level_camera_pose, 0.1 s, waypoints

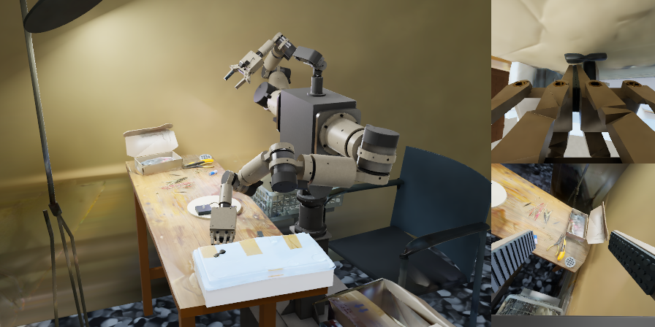R -71 444 2307, -71 64 -30, -61 -34 71, 76. L -79 804 1329, -5 55 -84, 100 0 -6, 0. Camera 835, 0 34 94, 100 0 0
R482611827429564470439466571076 L480701582495555416600500494000

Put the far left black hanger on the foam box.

L480702582495556417600500494000
